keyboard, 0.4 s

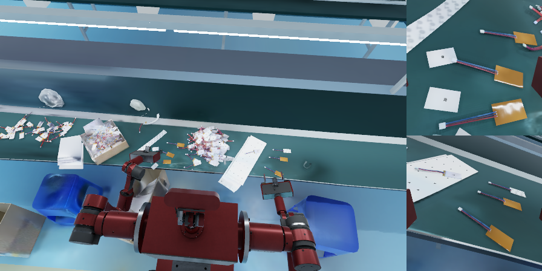R 421 1214 494, 8 35 93, 96 -29 3, 92. L -299 1239 664, 29 67 68, 96 -22 -19, 92. Camera 1335, 1 84 53, 100 -1 0

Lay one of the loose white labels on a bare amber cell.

L> d31 f55 s29 k19 e19 j16
